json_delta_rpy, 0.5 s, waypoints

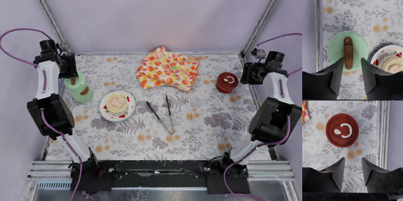R 410 -448 166, 68 1 -73, 0 -100 -1, 39. L 424 429 198, 59 1 -81, 9 -99 5, 39. Camera -176 19 937, 52 2 -86, 0 -100 -2

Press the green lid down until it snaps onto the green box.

{"right": {"position": {"x": 0.0, "y": 0.1, "z": -0.2}, "rotation": {"roll": 0.0, "pitch": 0.0, "yaw": -0.1}, "grip": 0.46}, "left": {"position": {"x": 12.0, "y": 11.2, "z": 4.4}, "rotation": {"roll": 1.1, "pitch": 15.5, "yaw": 1.0}, "grip": 0.46}}
